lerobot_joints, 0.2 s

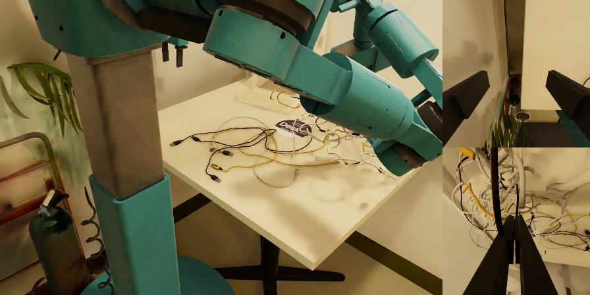R joints 149 -73 34 106 46 -104 0, 510 -264 237, 37 12 -92, -86 42 -29, 1. L joints -117 -87 105 -107 -13 134 -22, 458 424 164, -3 0 -100, 0 -100 0, 72. Camera -332 -653 616, 59 61 -53, 72 -69 0
{"right_j1.pos": 149.3, "right_j2.pos": -73.2, "right_j3.pos": 33.7, "right_j4.pos": 105.9, "right_j5.pos": 45.8, "right_j6.pos": -104.0, "right_j7.pos": 0.4, "right_grip.pos": 2, "left_j1.pos": -117.5, "left_j2.pos": -87.4, "left_j3.pos": 105.4, "left_j4.pos": -107.3, "left_j5.pos": -13.3, "left_j6.pos": 134.4, "left_j7.pos": -22.0, "left_grip.pos": 100}

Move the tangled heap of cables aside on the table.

{"right_j1.pos": 149.9, "right_j2.pos": -75.9, "right_j3.pos": 33.2, "right_j4.pos": 103.8, "right_j5.pos": 44.2, "right_j6.pos": -105.1, "right_j7.pos": 3.0, "right_grip.pos": 0, "left_j1.pos": -117.4, "left_j2.pos": -87.6, "left_j3.pos": 105.5, "left_j4.pos": -107.2, "left_j5.pos": -13.2, "left_j6.pos": 134.3, "left_j7.pos": -22.2, "left_grip.pos": 100}
